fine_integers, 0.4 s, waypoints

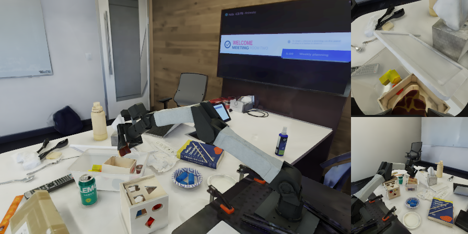R 670 152 174, 77 20 -61, 5 -97 -25, 56. Camera -100 571 642, 67 -65 -34, -69 -72 3
67006,15214,17378,-26096,954,-12391,5614

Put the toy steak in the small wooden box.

66897,15287,15893,-26238,871,-12304,1594
